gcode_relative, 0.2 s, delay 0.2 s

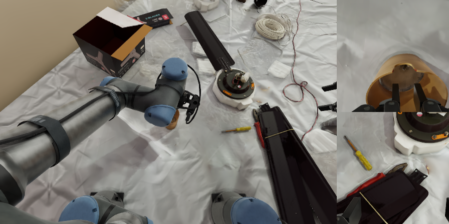R 372 -540 259, 25 43 -87, 87 -50 0, 88. L 383 -17 91, 0 0 -100, -93 37 0, 18. Camera 70 -3 750, 45 0 -89, 1 -100 0

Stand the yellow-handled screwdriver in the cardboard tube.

T2 G91 G1 X0.7 Y-0.4 Z4.4 A0.0 B0.0 C0.0 S26.1
